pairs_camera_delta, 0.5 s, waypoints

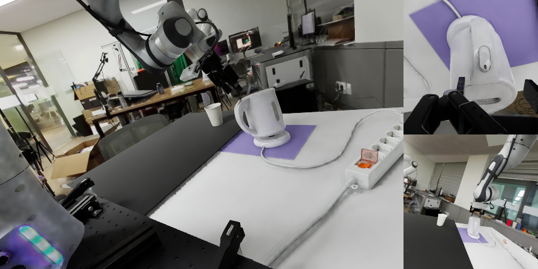R 118 -157 755, 67 65 35, -36 -13 92, 73. Camera 379, -28 -89 -35

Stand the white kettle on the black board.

position x=+15 y=-13 z=+0 rotation rx=-3.4 ry=+3.6 rz=-0.9 grip=+6
